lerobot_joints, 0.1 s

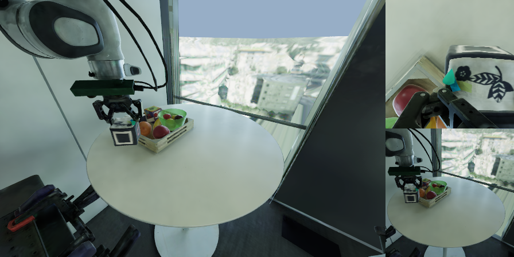R joints 4 -2 4 -148 1 147 -38, 445 65 138, 2 1 -100, -71 70 -1, 70. Camera 240 -365 377, 72 48 -50, 57 -82 3
{"j1.pos": 3.8, "j2.pos": -2.4, "j3.pos": 4.2, "j4.pos": -148.2, "j5.pos": 1.5, "j6.pos": 147.1, "j7.pos": -37.6, "grip.pos": 79}

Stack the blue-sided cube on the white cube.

{"j1.pos": 5.1, "j2.pos": 1.4, "j3.pos": 5.9, "j4.pos": -140.8, "j5.pos": 0.3, "j6.pos": 142.1, "j7.pos": -23.9, "grip.pos": 34}
